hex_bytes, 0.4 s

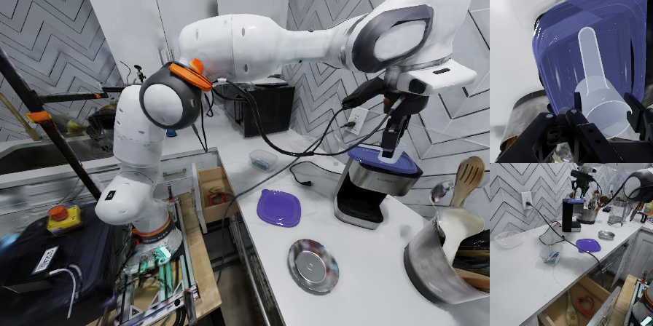R 398 223 374, 26 97 1, 71 -20 67, 46. Camera 515, -1 57 82, 100 2 0

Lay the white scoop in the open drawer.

94778663C84081D7D4F2E
